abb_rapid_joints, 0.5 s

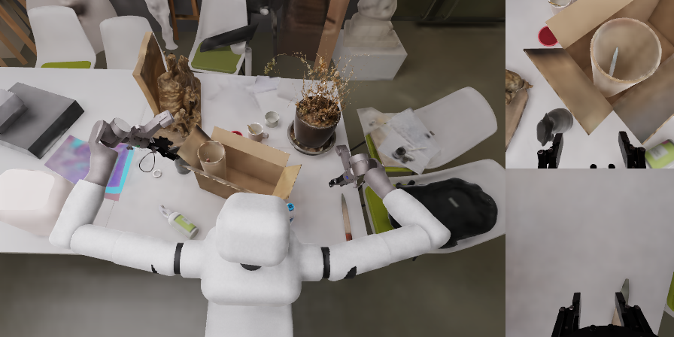R joints 103 75 -120 -96 110 59 -18, 416 -392 102, 17 7 -98, 16 -99 -4, 43. L joints -97 80 82 -94 -35 44 -76, 445 330 316, 28 -48 -83, -86 -50 -1, 69. Camera -140 2 1215, 49 0 -87, 3 -100 1
T_ROB_R: MoveAbsJ [103.2,74.6,-120.1,-95.6,110.1,59.2,-17.6], vmax, fine, tool0;
T_ROB_R: g_MoveTo 42.9;
T_ROB_L: MoveAbsJ [-97.1,79.5,82.2,-94.4,-35.2,44.1,-75.8], vmax, fine, tool0;
T_ROB_L: g_MoveTo 69.5;

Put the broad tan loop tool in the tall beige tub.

T_ROB_R: MoveAbsJ [100.0,75.9,-122.6,-89.1,110.2,59.6,-14.4], vmax, fine, tool0;
T_ROB_R: g_MoveTo 44.1;
T_ROB_L: g_MoveTo 70.2;
